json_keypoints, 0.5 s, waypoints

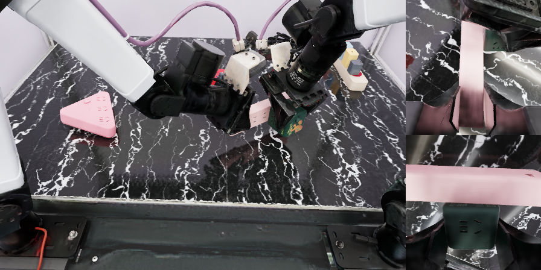R 262 -175 67, 27 20 -94, 57 -82 -1, 57. L 259 -75 63, 47 -75 -47, -84 -54 2, 27. Camera -201 4 464, 71 1 -70, 3 -100 1
{"right": {"points": [229.6, -199.2, 179.6, 240.1, -143.3, 67.1, 284.0, -207.1, 66.2]}, "left": {"points": [202.3, 15.1, 118.5, 239.1, -87.6, 63.1, 278.7, -61.9, 62.0]}}

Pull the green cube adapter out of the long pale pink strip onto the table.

{"right": {"points": [201.1, -213.6, 179.2, 190.4, -176.7, 60.9, 227.0, -230.5, 58.8]}, "left": {"points": [220.3, 31.4, 128.0, 295.0, -45.5, 71.8, 315.4, -20.7, 74.1]}}
